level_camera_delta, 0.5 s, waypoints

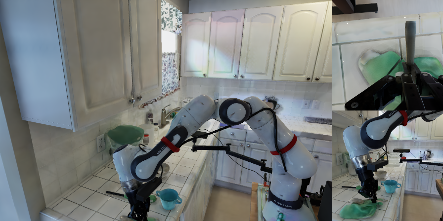R -93 686 647, 28 94 -16, -49 0 -87, 9. Camera 736, 0 27 96, 100 0 0

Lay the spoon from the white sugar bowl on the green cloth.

R500499500501501500519
